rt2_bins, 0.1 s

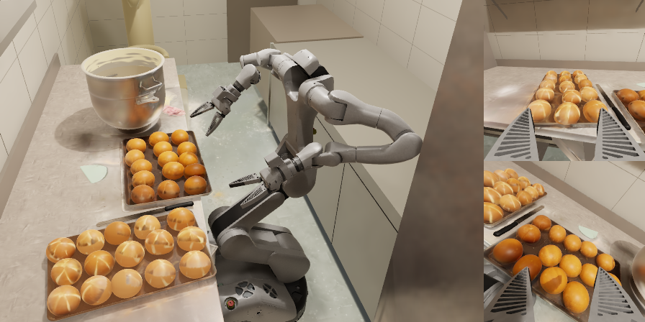R 123 -261 225, 77 3 -64, 32 -88 35, 118. L 119 265 204, 95 2 -32, 1 -100 -1, 119. Base. Camera 526 1466 1227, -28 -78 -56, -94 33 0

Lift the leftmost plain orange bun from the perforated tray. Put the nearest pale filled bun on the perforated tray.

0 128 128 128 128 128 128 3 128 128 128 128 128 128 3 131 129 128
